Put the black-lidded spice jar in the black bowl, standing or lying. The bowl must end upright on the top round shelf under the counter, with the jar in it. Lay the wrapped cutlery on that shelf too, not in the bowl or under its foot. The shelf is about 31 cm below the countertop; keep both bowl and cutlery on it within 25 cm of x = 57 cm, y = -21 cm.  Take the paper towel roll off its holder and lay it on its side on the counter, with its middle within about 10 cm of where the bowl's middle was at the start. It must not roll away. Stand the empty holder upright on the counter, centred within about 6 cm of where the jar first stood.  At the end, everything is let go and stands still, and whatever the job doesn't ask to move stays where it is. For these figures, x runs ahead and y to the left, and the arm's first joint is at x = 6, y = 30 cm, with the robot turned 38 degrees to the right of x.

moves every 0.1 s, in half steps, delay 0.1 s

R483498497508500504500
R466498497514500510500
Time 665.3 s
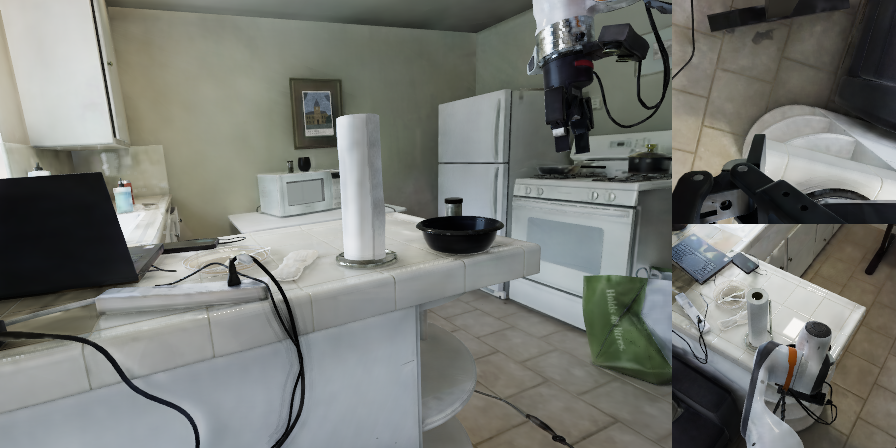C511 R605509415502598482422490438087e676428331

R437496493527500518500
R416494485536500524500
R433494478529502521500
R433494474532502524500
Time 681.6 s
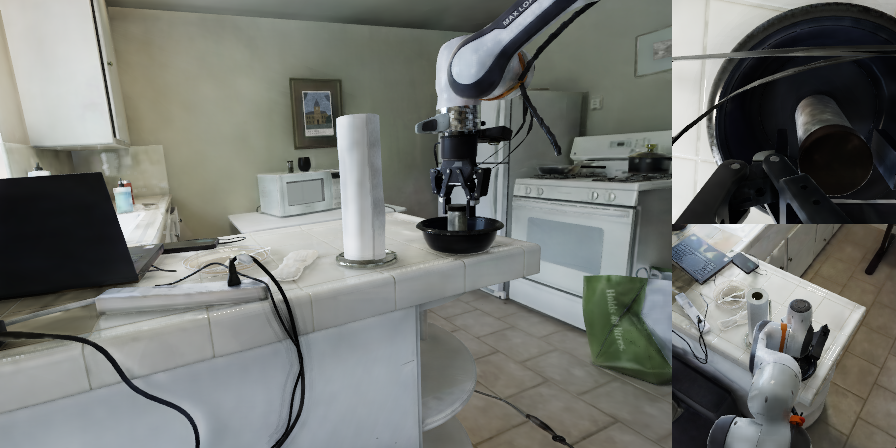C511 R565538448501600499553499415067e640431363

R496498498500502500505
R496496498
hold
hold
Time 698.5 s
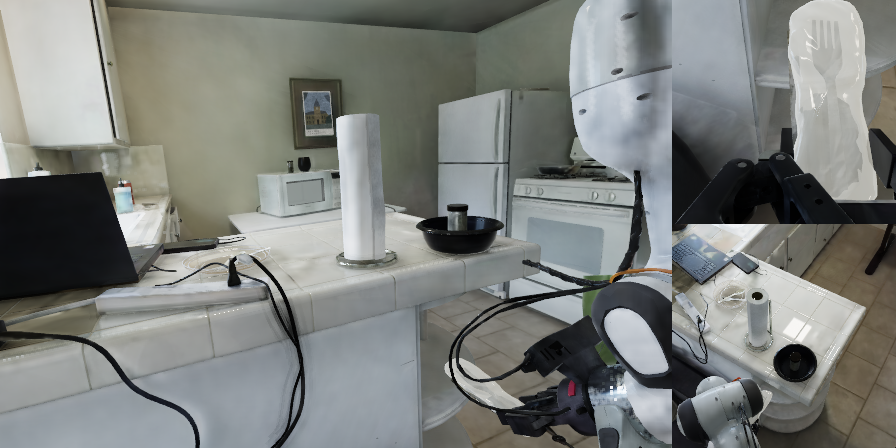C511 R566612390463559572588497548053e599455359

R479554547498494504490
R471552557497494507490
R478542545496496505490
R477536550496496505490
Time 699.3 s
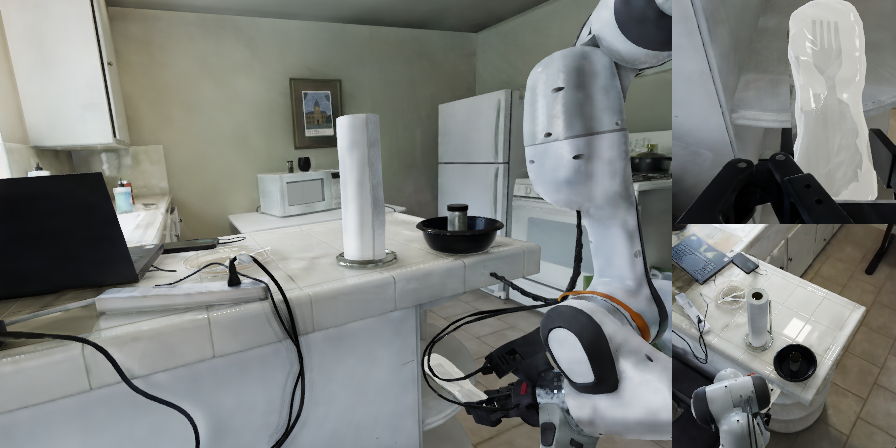C511 R559621411460554574588498548053e594467369

R470520551490496500490
R465518558489494498490
R471516545489494498490
R471516549490494497490
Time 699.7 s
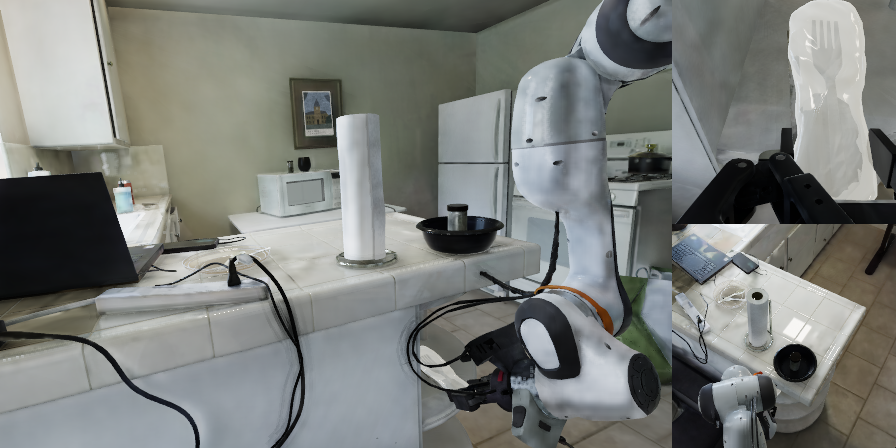C511 R554622422460554574588499548053e594470373

R471516549490494497490
R470518548490494497490
R477516530489494495490
R482520523489494495490
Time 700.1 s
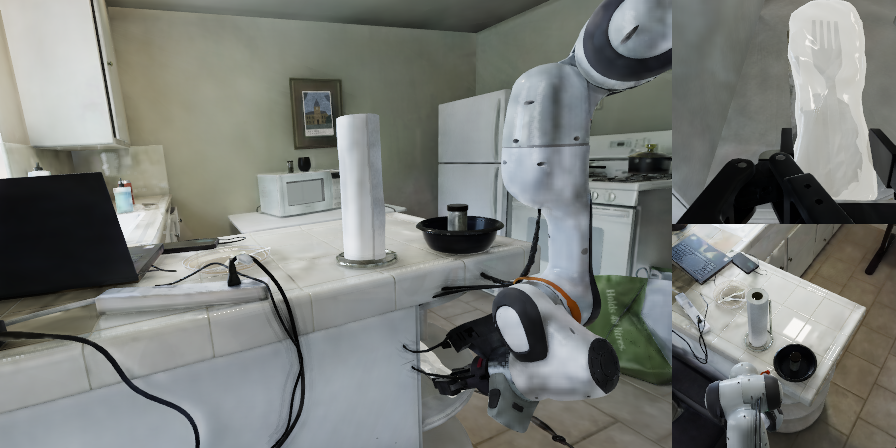C511 R550622432460554575588499547053e595471377

R484522516490492497490
R485524513490492497490
R489524508490494497490e497514510
R493528500490494497490e496516505
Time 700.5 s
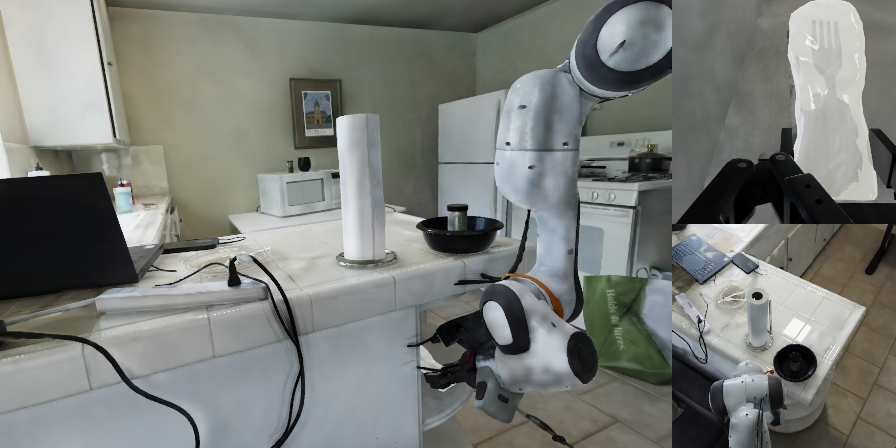C511 R548624437460554574588499548053e595474379

R494530492490494497490
R496530483490492497490
R496532481490492497490
R498532480490494497490
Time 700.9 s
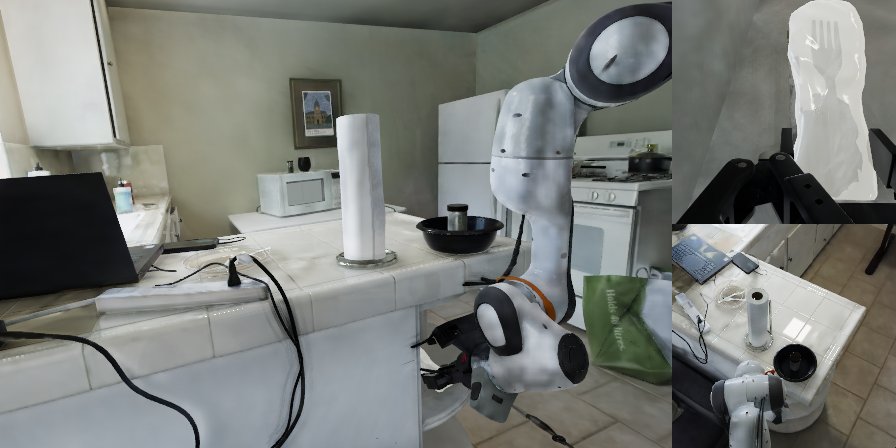C511 R547627439461554574588499548053e594477380

R496528481492494499490
R498522480492494499490
R498516480492494499490
R498510480490494500490
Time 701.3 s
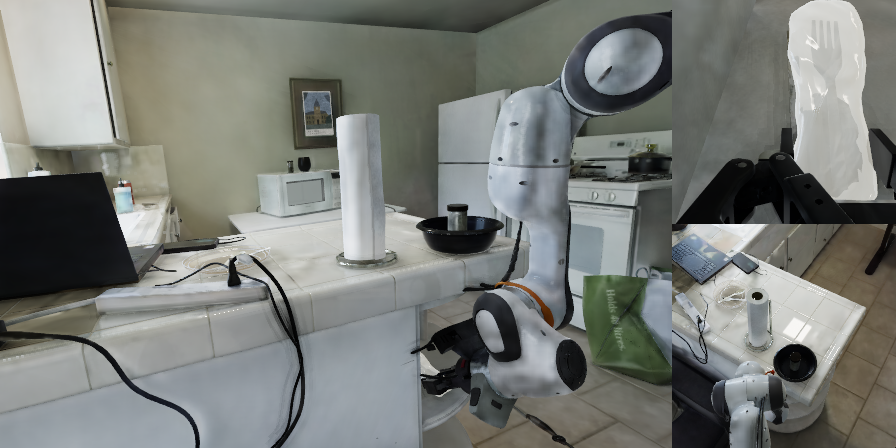C511 R547629439461554574588498548053e593479380

R500508478490494500490
R500508478490494500490
R501508477490494500490
R502504482493496500490
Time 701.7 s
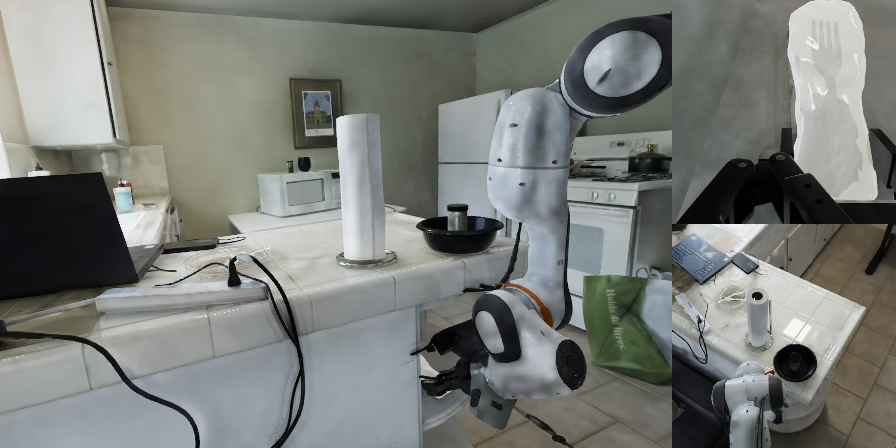C511 R547630438460556573587499549053e593479380

R502502486
R504498492
R504496495
R503496498
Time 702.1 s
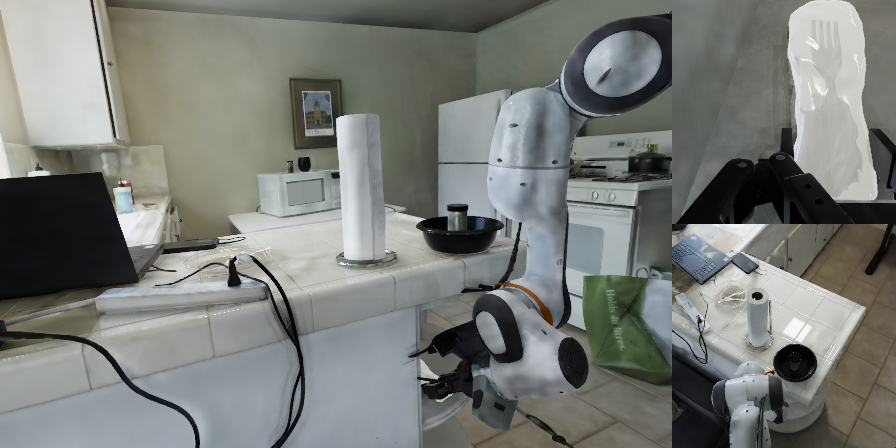C511 R547631437459557571586500550053e593479380

R502494499
R502494499
R500494500
R500492500
R500494500
R500494500
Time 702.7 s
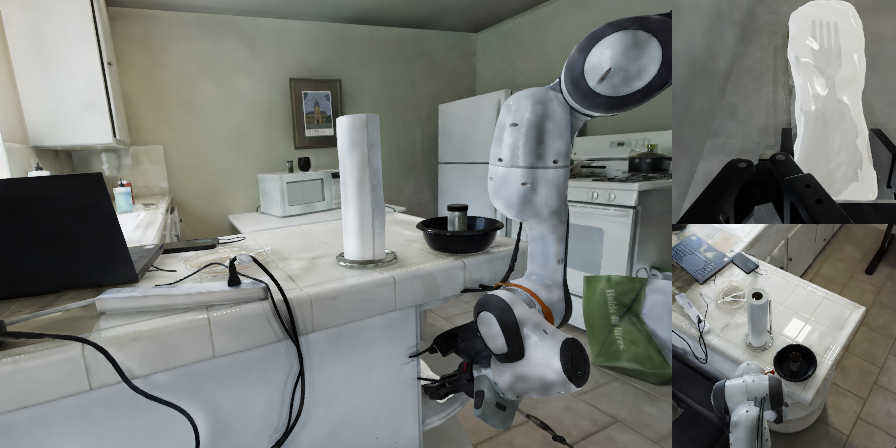C511 R547630436459557571587500550053e593479380

hold
hold
hold
hold
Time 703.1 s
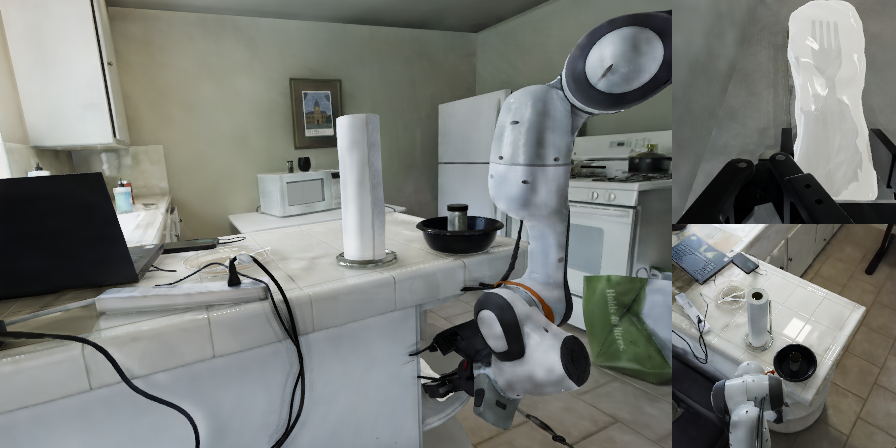C511 R547630436459557571587500550053e594478380

hold
R498502501500500500519
R498502501500500500520
R498502501500500500519
R498502501500500500513
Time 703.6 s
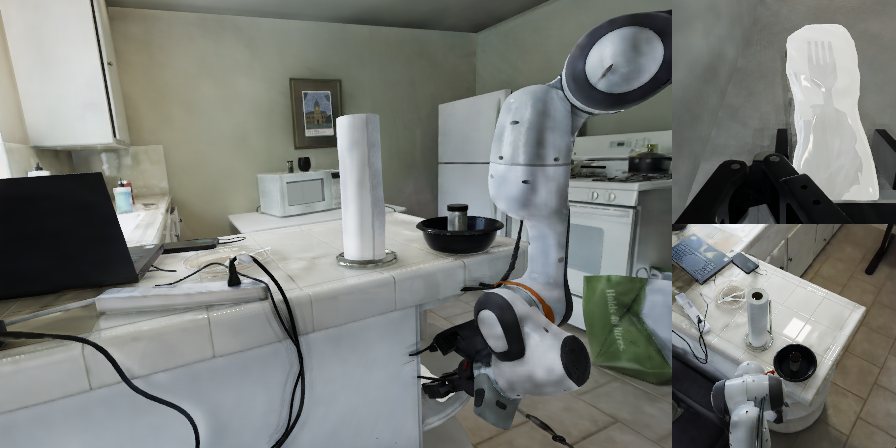C511 R547630436459557571587500550067e594478380

R498502501500500500505
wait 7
R509486481
R519472465
R531460439
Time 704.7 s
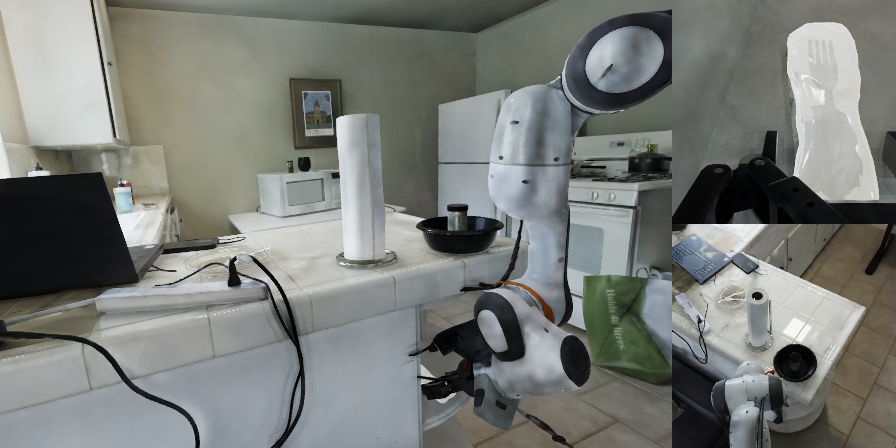C511 R547630435459558570586500550072e594477379

R541450422
R545444417
R547448411
R548452408504504502500
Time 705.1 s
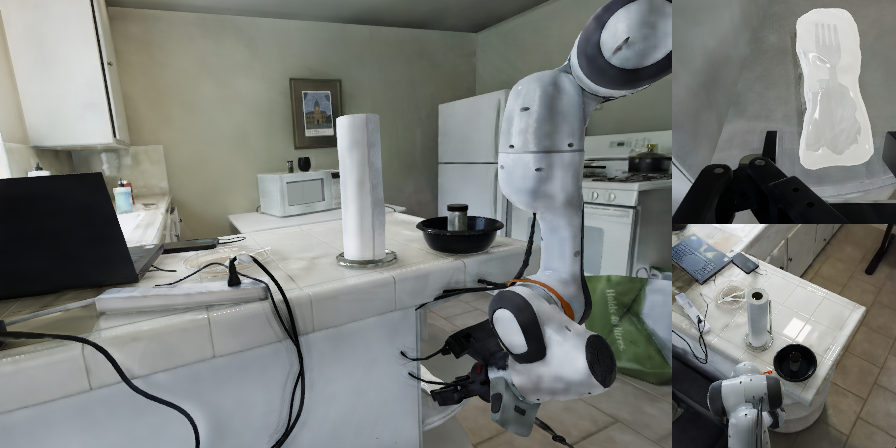C511 R551626424458559569586500552072e595472376

R548456408506504501500
R541464430506504501500
R541462432504506502500
R541460430504508502500
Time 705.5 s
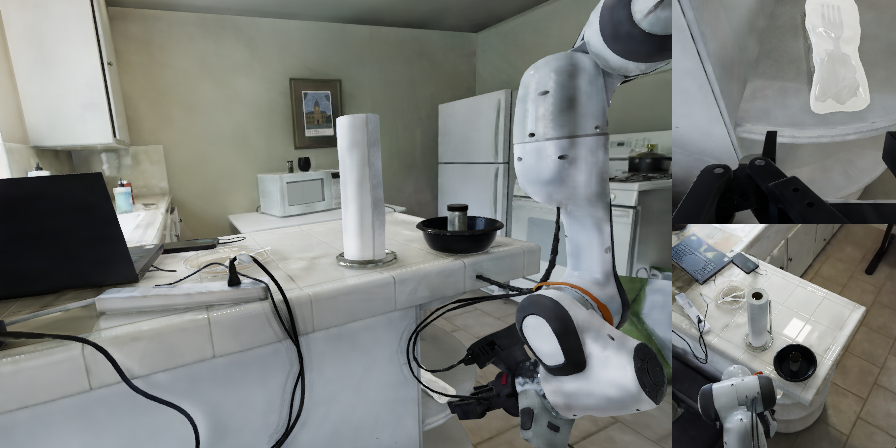C511 R556623411458559569585500552072e595467370

R544456423502508503500
R537460438504508502500
R539448434500512503500
R541436430493518505500
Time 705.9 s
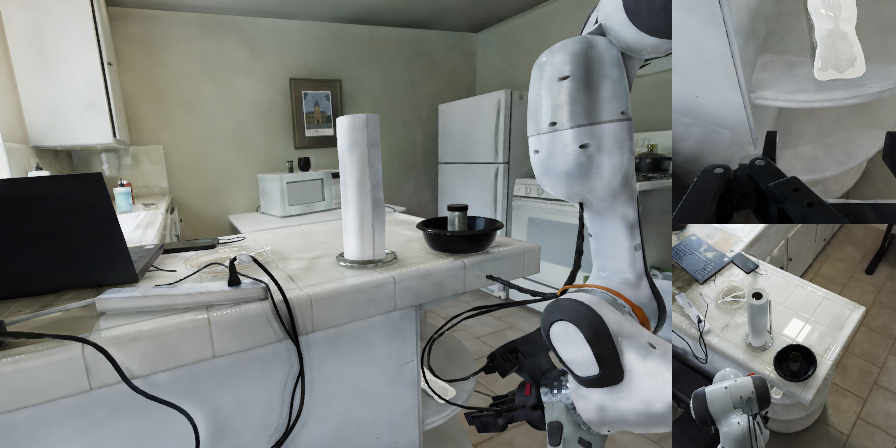C511 R560620400460561569587501550072e596462366

R540416438486528505500
R537402448479536505500
R530394467472540505500
R525390483469544507500
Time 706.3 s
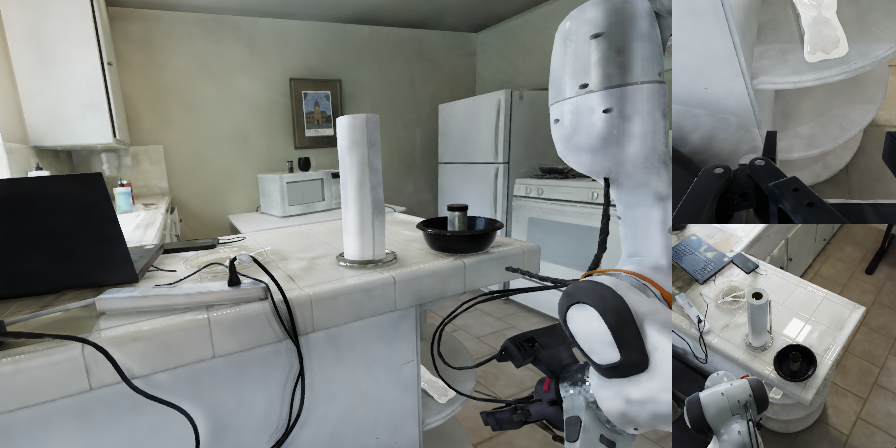C511 R564611390468566568593507536072e603453362

R523390494467544506500
R523392498466546504500
R522396497466544504500
R521398492465544505500
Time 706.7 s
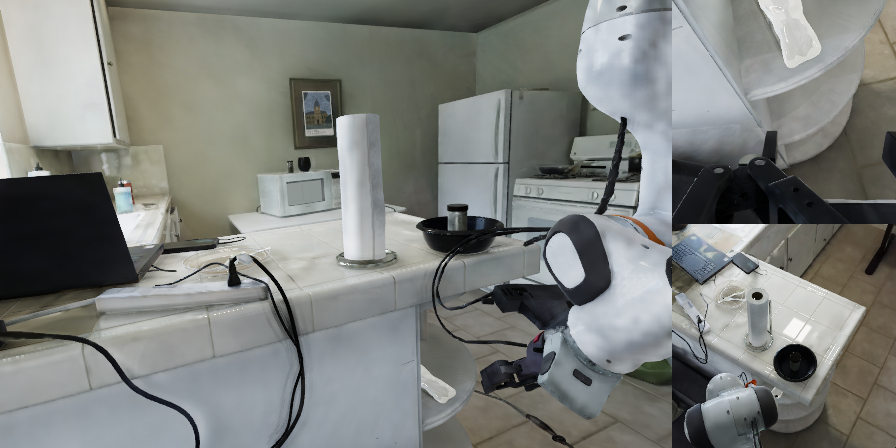C511 R565598390481577561598514512072e617440359

R520400491465542505500
R519400489465542505500
R519402489465542505500
R519402489466542507500
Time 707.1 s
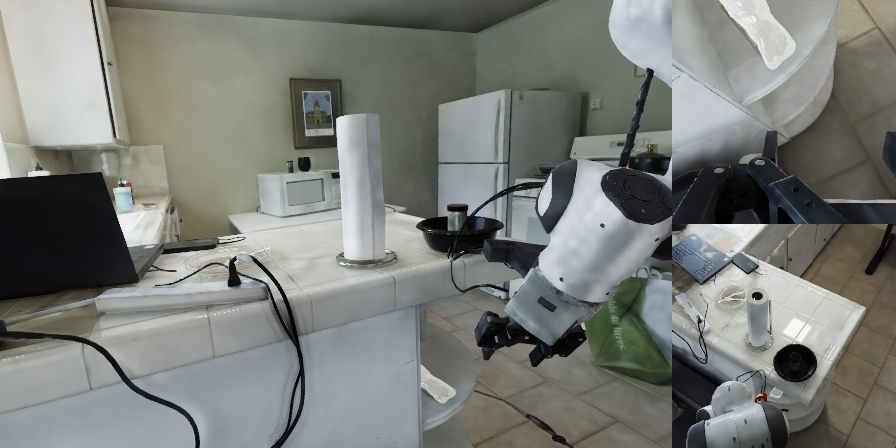C511 R566585389493586550598516486072e632432355

R519404489464540508500
R519404489464540508500
R518404490462540509500
R516406489465540510500
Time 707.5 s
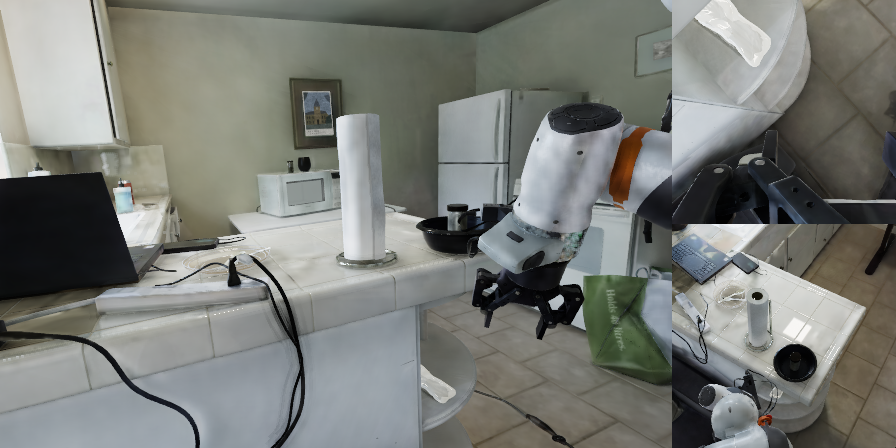C511 R567572389500594534591514462072e645427349

R518408487467540509500
R520410483466540507500
R520412491464540508500
R517412500462540509500
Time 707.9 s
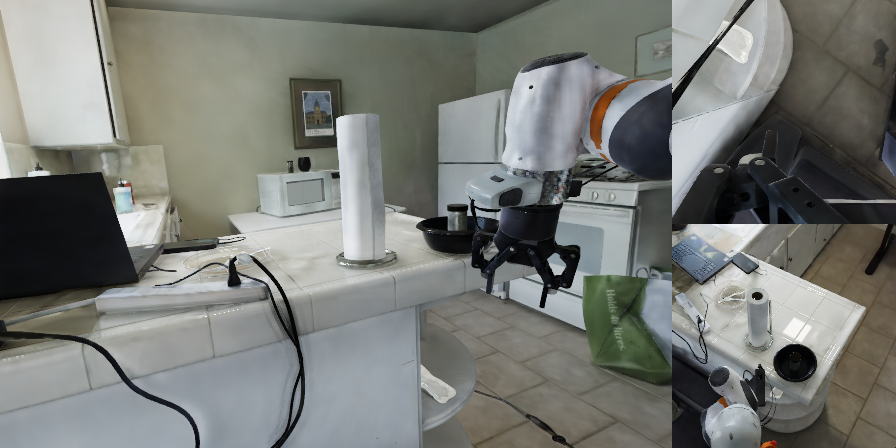C511 R569559390501598519580510441072e657426344

R517412517462540512500
R517414527461540515500
R519418541464538518493
R520420552463538521493
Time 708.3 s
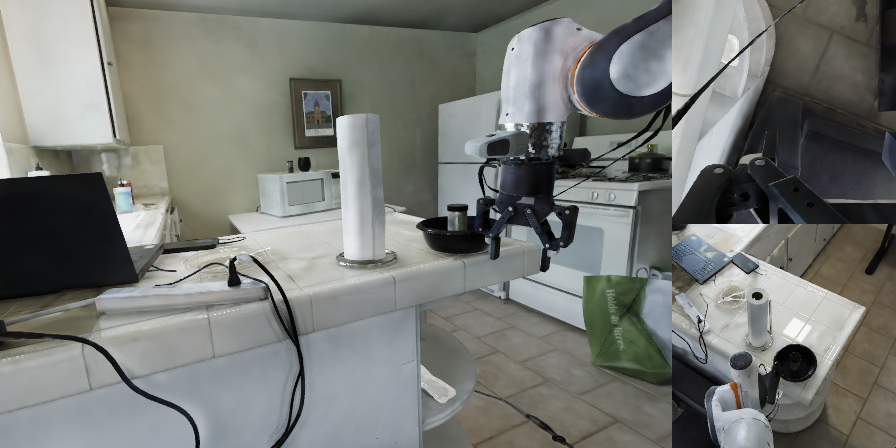C511 R572547396496600503564505423071e667426342

R521430558466534521489
R519436562469532522495
R516446557474528518500
R514450558475526520496
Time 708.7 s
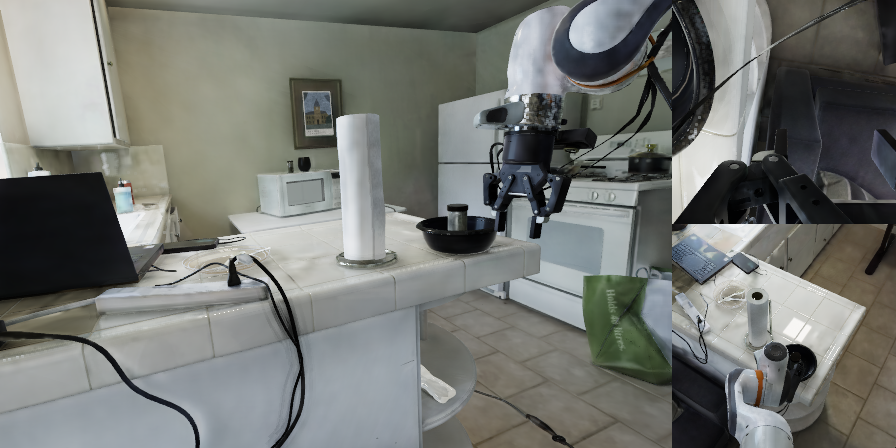C511 R577538408486599492548500412060e672426343

R512452560477524519500
R512454562477524519500
R513454567476524522495
R512456572474526523495
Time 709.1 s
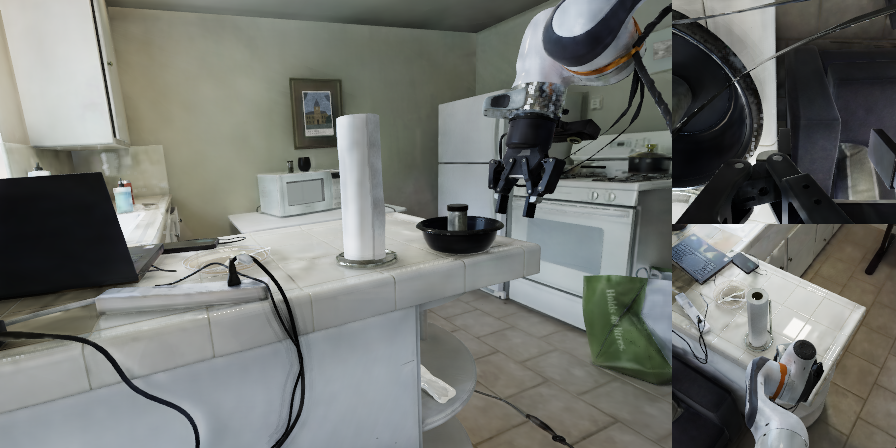C511 R580531418475596487535497407055e674427345

R508462568476524522500
R507468573476526522495
R503472578474528523495
R499482564478522518500
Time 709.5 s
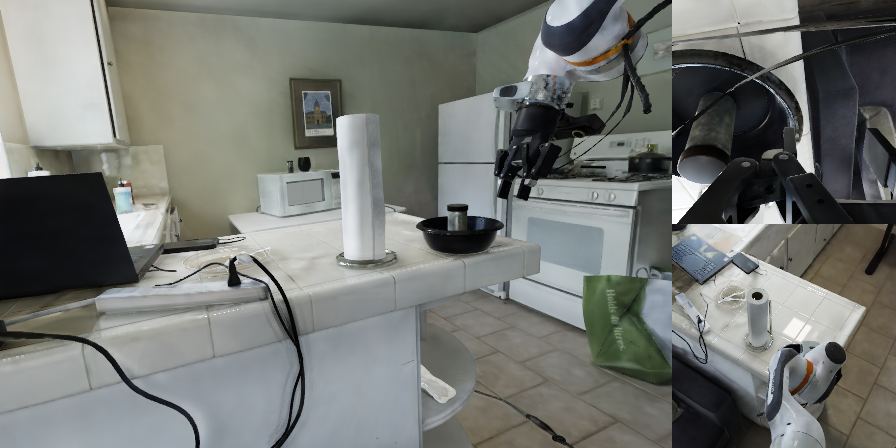C511 R584525429462591483521491403045e674427347

R498488570477524519500
R497492576476528522500
R497498583474534526500
R498506587472536527500
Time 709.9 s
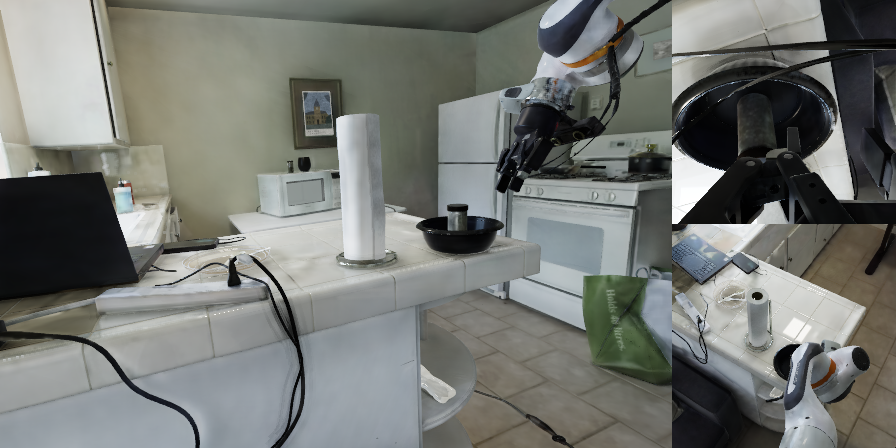C511 R586524439449584481506482402045e671427351

R494516585473536528500
R490522583473536528500
R489528581475536527500
R486532581475536527500
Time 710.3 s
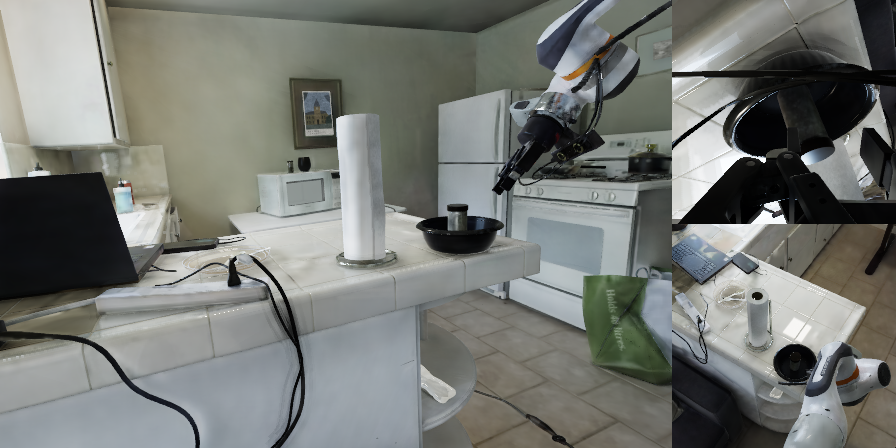C511 R587526450434573483489468406045e664427358

R487532580477536526500
R489532581477536526500
R487530572482530523500
R483528566484526519500
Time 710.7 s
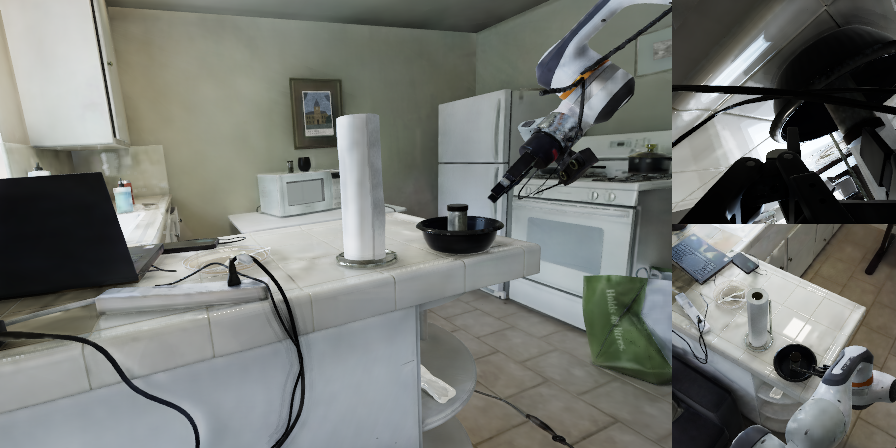C511 R587531460422562489476454414045e655429364

R473524548490516514500
R464522535495508511500
R461518525499504508500
R462514519
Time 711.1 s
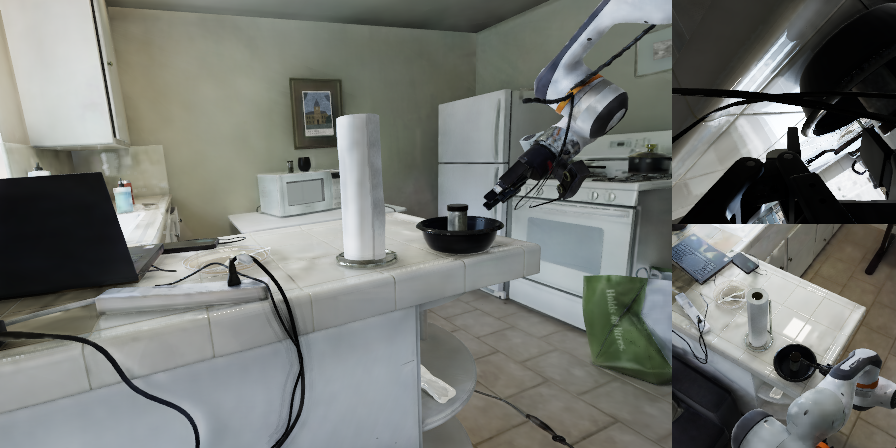C511 R585535464419558492471449419045e648431369

R463510516
R466508514
R466506514502500506500
R468508513
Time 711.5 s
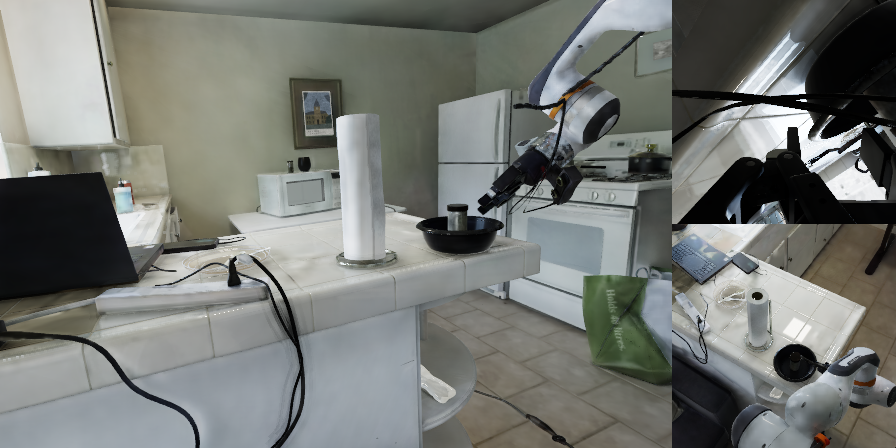C511 R583537465418557493471448420045e645432370

R470506513
R475504513
R479500512
R481498511
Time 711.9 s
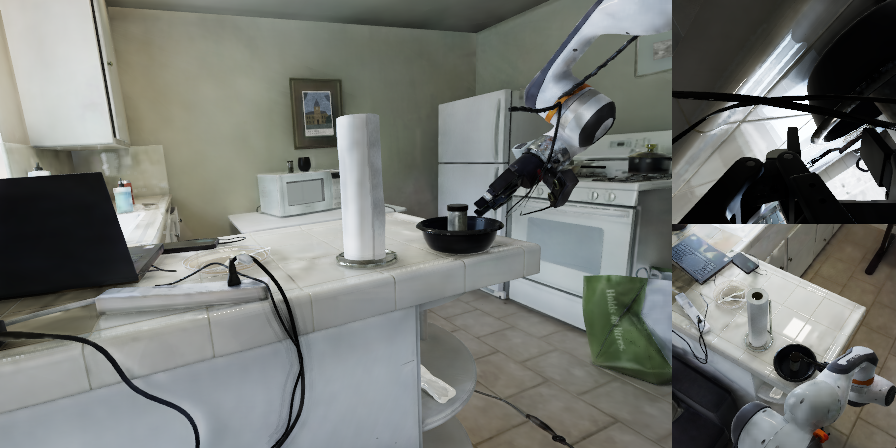C511 R581538465418557493471448420045e643432371

R481496511
R484498509
R489500505
R494502502
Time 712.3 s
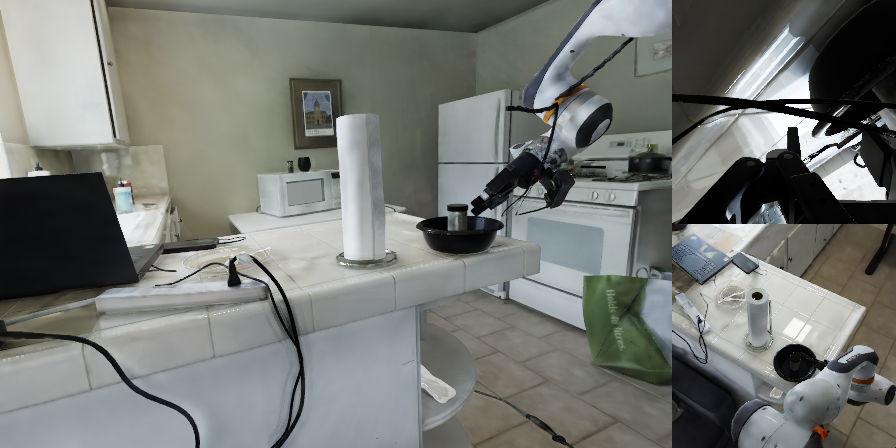C511 R579538466417555493472448419045e642433372

hold
hold
hold
hold
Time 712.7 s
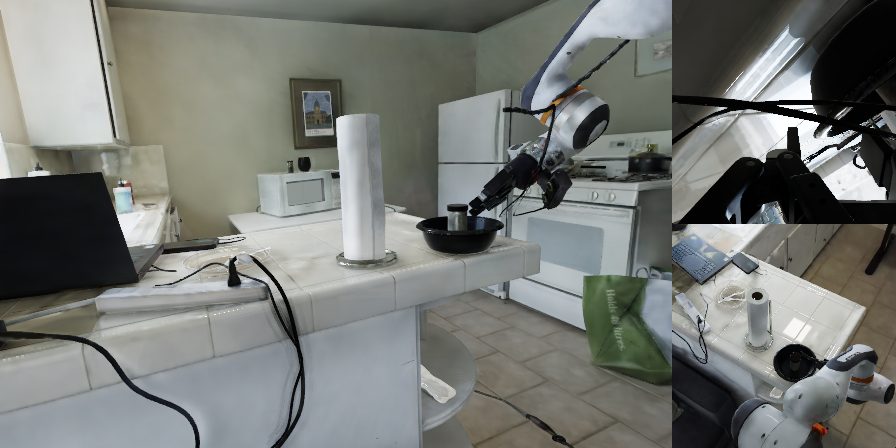C511 R579538467417556493472448419045e641433372

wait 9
R483510497
R466522497
R453532496
R448544495
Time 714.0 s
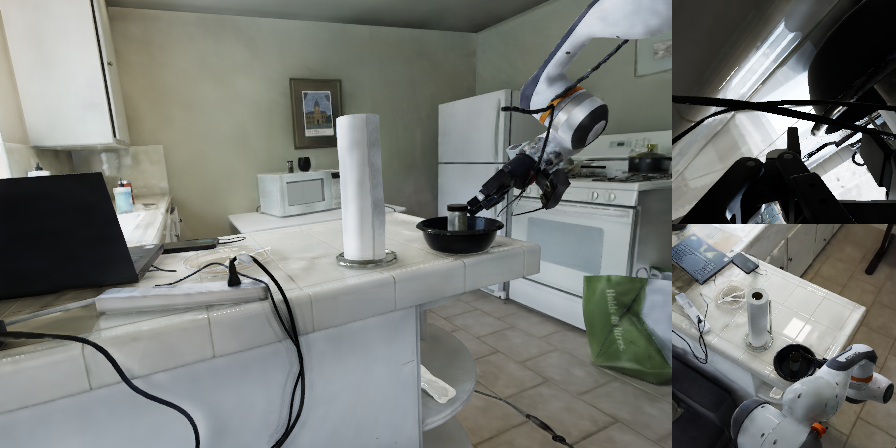C511 R575538466416554493473447419045e640434372

R454548500
R460546506501502494500
R475536513503504493500
R487526516503504493500
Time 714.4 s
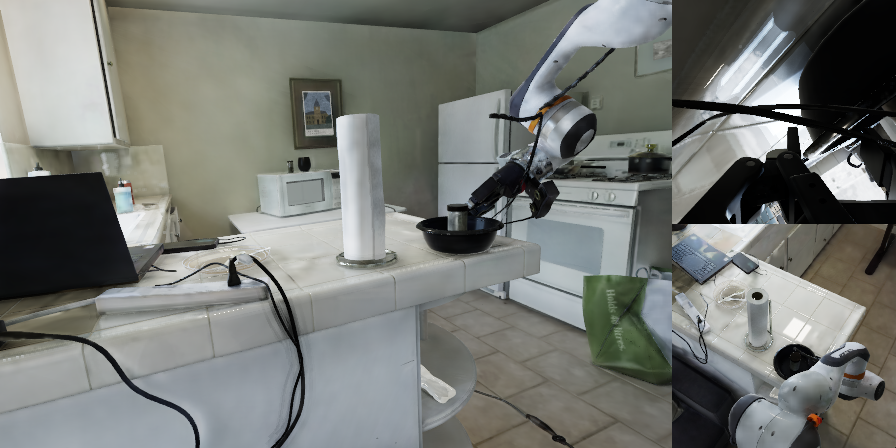C511 R569542464416553491474446420045e637435373

R495520518504504495460
R498516518504504495460
R499516516504502495460
R499516516504502495466
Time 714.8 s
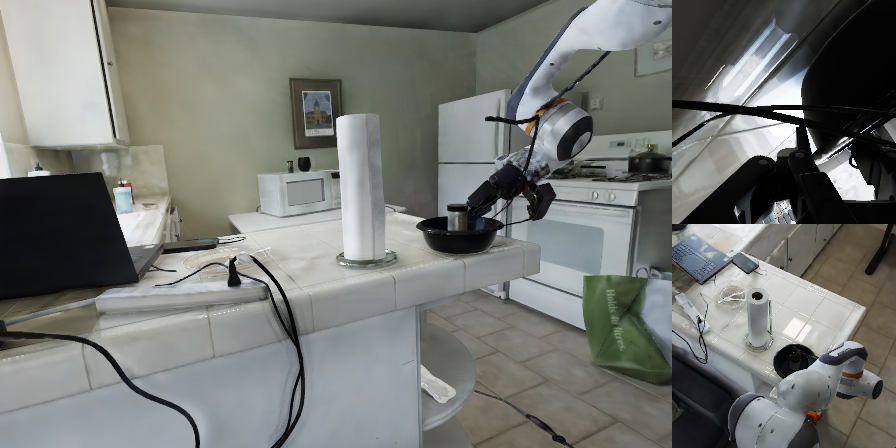C511 R569543464416554492474447420025e636436374

R499514513502502496475
R499510508500502497484
R500508507500502497489
R502508506500502497489
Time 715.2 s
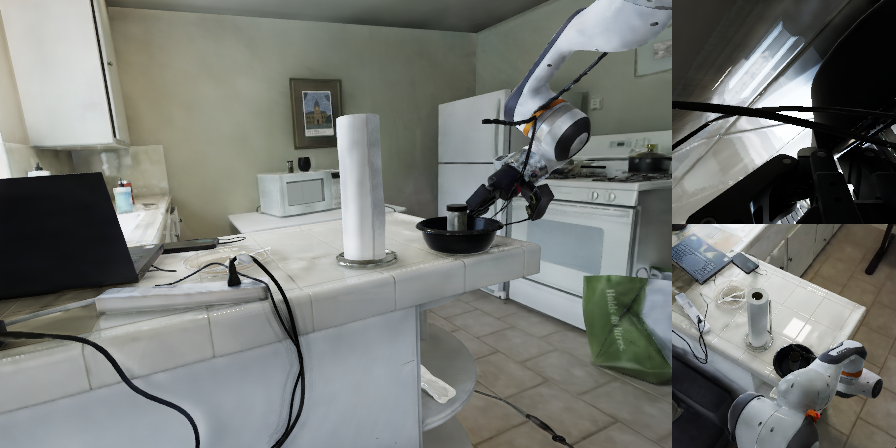C511 R568544465417555493473448419012e635436374

R502508506500502497489
R502510503
R502510503
R504510502
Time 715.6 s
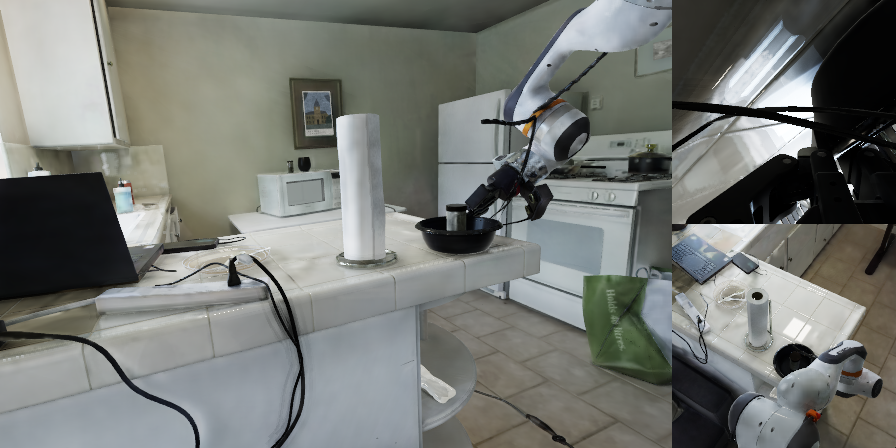C511 R568544466416555493472448419012e635436374

R504510502
R513488505
R524468510
R550460519
R575452523
R571454514
R577454509497496502490
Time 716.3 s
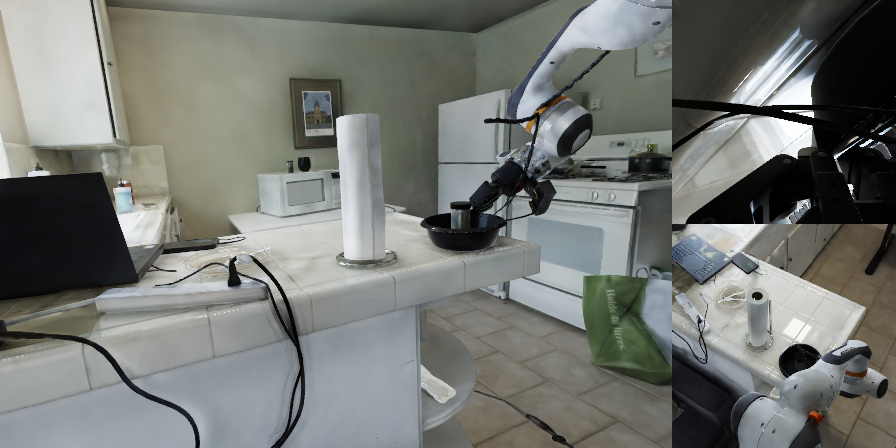C511 R576542472418557497469451419011e637436375

R578456504493494505490
R584456505492492506490
R566458500493492507490
R571460504495492506490
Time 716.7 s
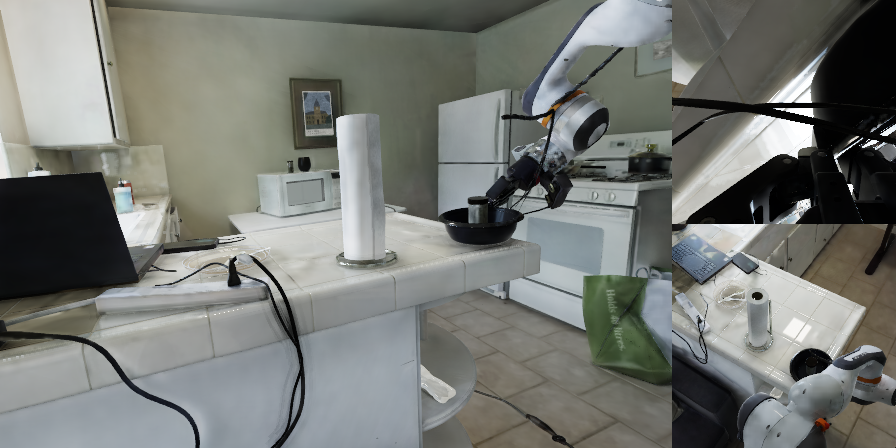C511 R587540476418558498467451419011e640436377

R572466506495492506490
R580468510493490505490
R567472505495490503490
R572474508495490503490
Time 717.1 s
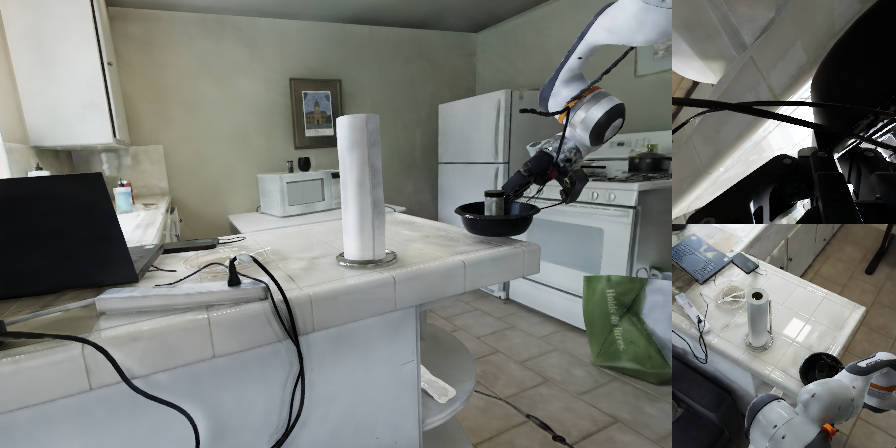C511 R599538480418557498468450420011e642437380

R575474509495490503490
R583472510495490503490
R569472505495490503490
R572480506495490503490
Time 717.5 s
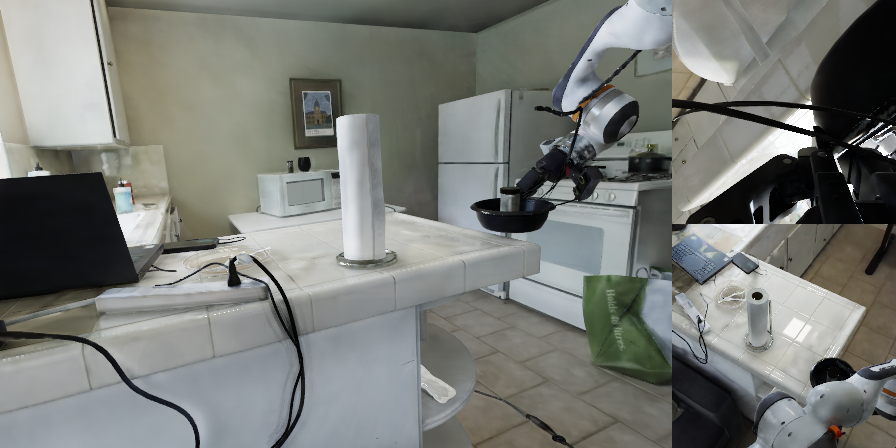C511 R610537485418557498468450419011e644439384

R573488507494490502490
R583496510494490502490
R564494504494490502490
R559510500494490502490
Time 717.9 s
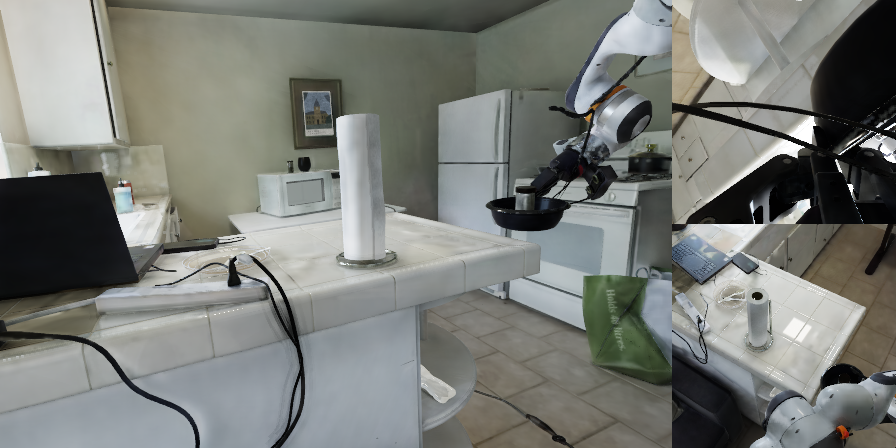C511 R621539489418557499467451419011e645442389

R553526499494490502490
R548532498493490505490
R537548496493492505490
R524558496495492506490
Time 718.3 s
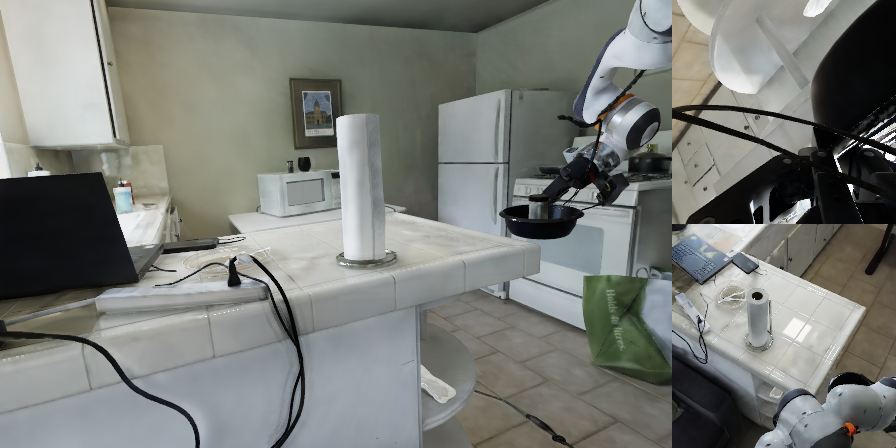C511 R629547491419558497467450420011e645447396

R514564495496494508490
R504542495497494510490
R499544496497496510490
R497544495497496510490
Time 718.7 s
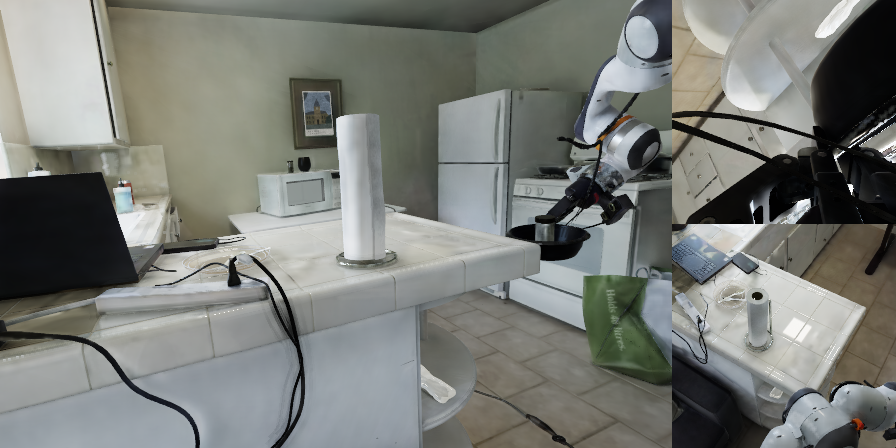C511 R632561491419559496468450420011e645454403

R495552496499498508490
R495540496499498508490
R496546498499498506490
R496552501
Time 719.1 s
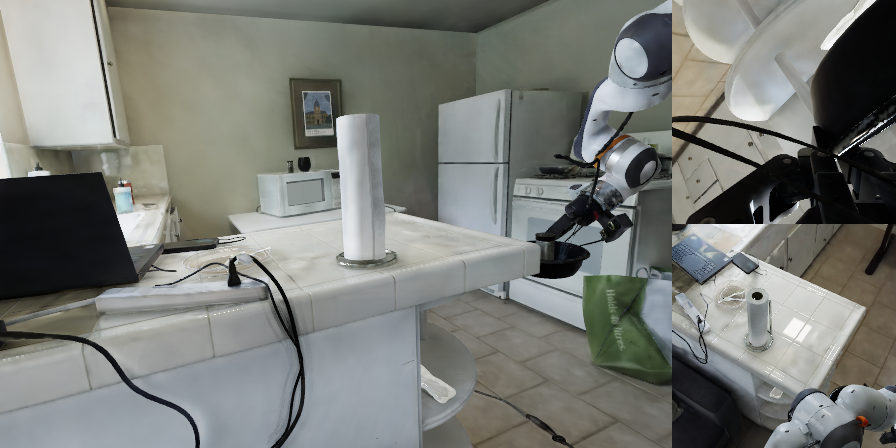C511 R632572490418557495469448420011e645460408

R497560502
R497544502
R497550502499500506490
R498552504
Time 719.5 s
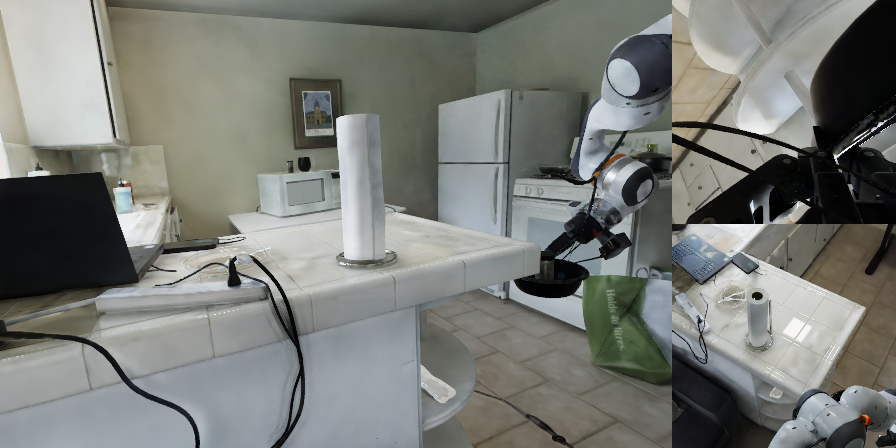C511 R632584490418557495469448420011e645467412

R496560505
R496546505502500506490e499540520
R491550504e495542518
R482552503501500504490
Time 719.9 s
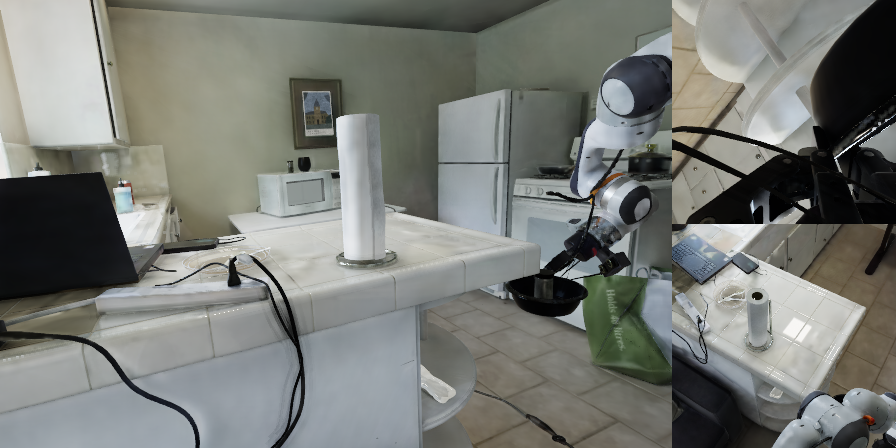C511 R632596489418557496468448421011e645474416

R475560503
R478544503
R464540501501500504490
R451534500
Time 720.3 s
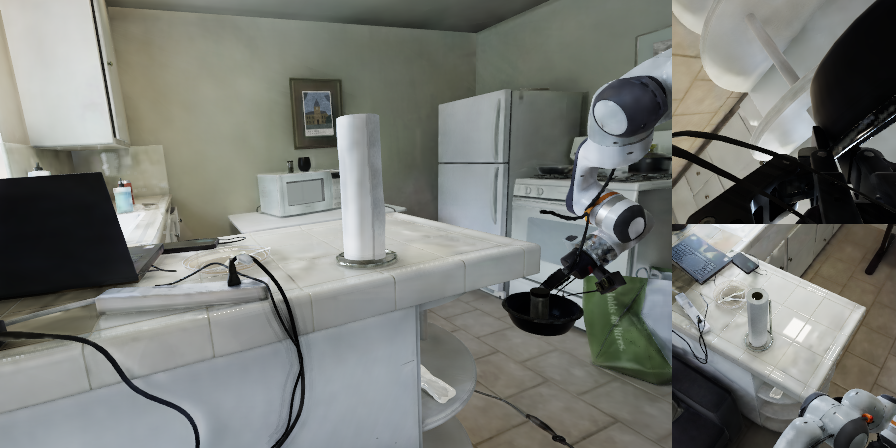C511 R629608488418557496468448421011e644481418

R437536498502502503490
R450518498
R439508494
R429500493
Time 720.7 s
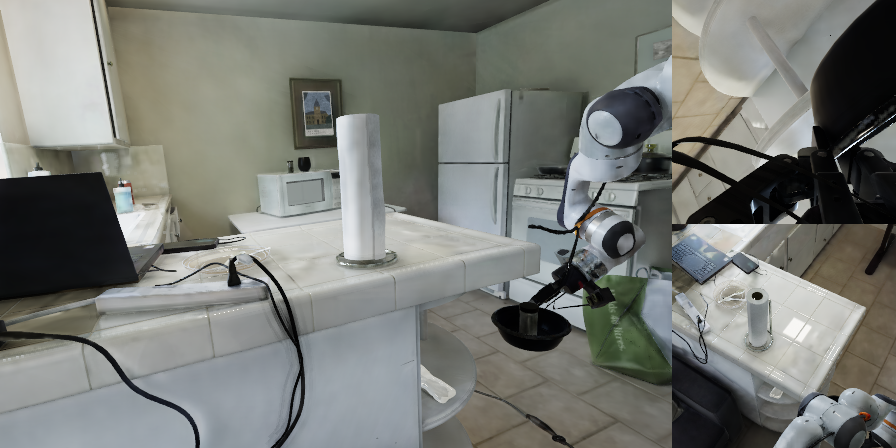C511 R621616487418557498467448421011e641486419

R414496492502500503490
R427492490
R422486486500500503490
R420480483
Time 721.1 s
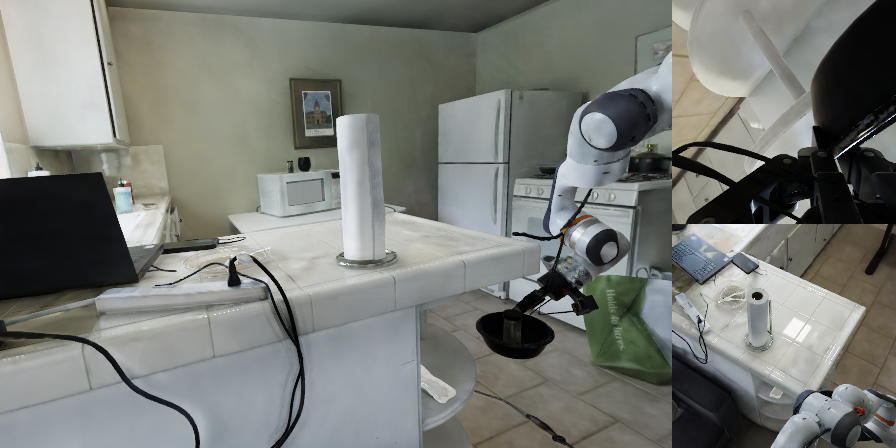C511 R609619486417556498467448421011e636487418

R411476481500502503490
R427472483e476464480
R423470481e476462480
R419464479497504502490
